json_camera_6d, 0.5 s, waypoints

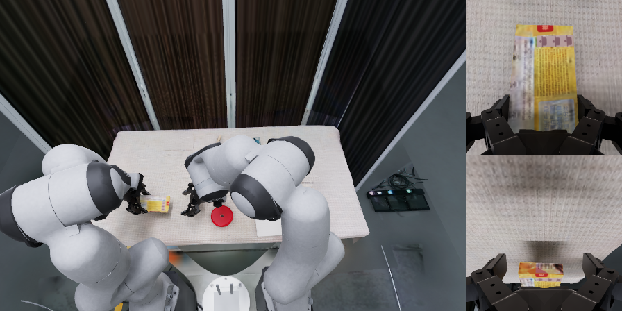R -212 206 1160, -70 43 57, 5 83 -56, 85. L -375 204 1159, 37 53 76, 2 81 -58, 68. Camera 1137, 0 -56 -83
{"right": {"position": [-0.212, 0.206, 1.160], "rotation": [0.711, 0.362, 0.602, 0.053, 0.827, -0.560], "gripper": 0.085}, "left": {"position": [-0.375, 0.204, 1.159], "rotation": [0.929, -0.233, -0.288, 0.024, 0.814, -0.581], "gripper": 0.068}}

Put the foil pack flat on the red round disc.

{"right": {"position": [-0.212, 0.206, 1.160], "rotation": [0.711, 0.363, 0.602, 0.052, 0.827, -0.560], "gripper": 0.085}, "left": {"position": [-0.350, 0.187, 1.120], "rotation": [0.996, 0.015, 0.091, 0.040, 0.820, -0.571], "gripper": 0.029}}
